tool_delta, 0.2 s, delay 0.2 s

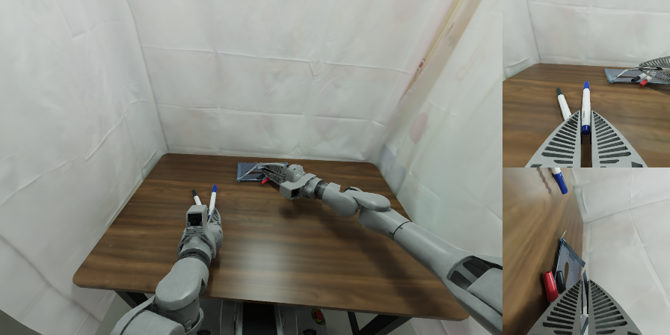R 57 510 639, -69 17 70, 1 -97 25, 8. L -132 525 426, -4 43 90, 100 0 5, 15. Base. Camera 567, 0 62 78, 100 0 0

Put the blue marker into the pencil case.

R500500500500500500494 L505555510473501512485 B500500500
